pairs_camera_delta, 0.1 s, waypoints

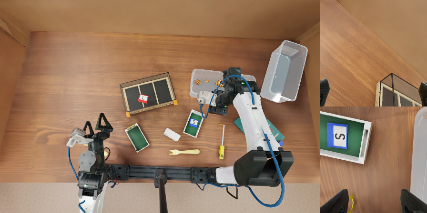R 241 1 760, -14 23 96, 19 -95 26, 51. L -277 59 688, -22 -90 38, 77 -40 -50, 94. Camera 862, 0 -20 -98

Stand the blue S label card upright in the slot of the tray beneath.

R: position x=-27 y=+31 z=+10 rotation rx=-0.4 ry=+9.6 rz=+2.2 grip=+1 | L: position x=+0 y=+0 z=+0 rotation rx=+0.1 ry=+0.0 rz=+0.0
